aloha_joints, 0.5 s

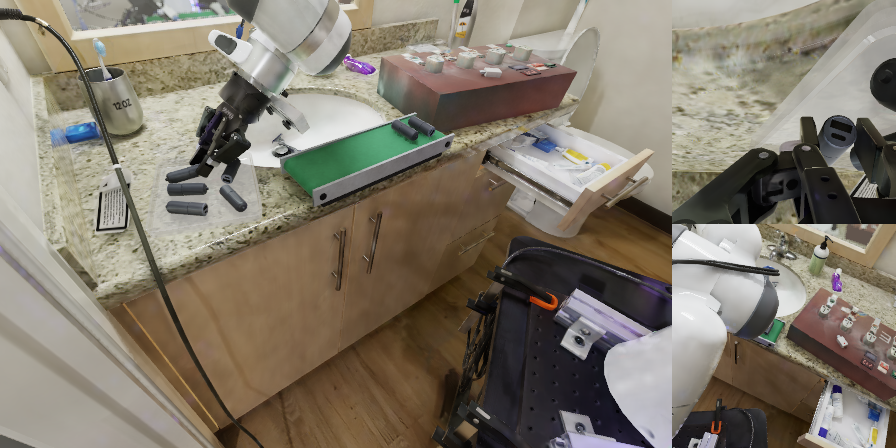R joints -42 49 37 -97 31 143 -108, 13 725 20, -64 32 -70, -45 -90 0, 28. Camera -309 314 354, 65 30 -70, 45 -89 4
[-0.740, 0.848, 0.651, -1.700, 0.545, 2.498, -1.880, 0.32]

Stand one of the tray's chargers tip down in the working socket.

[-0.739, 0.835, 0.660, -1.726, 0.553, 2.540, -1.853, 0.29]
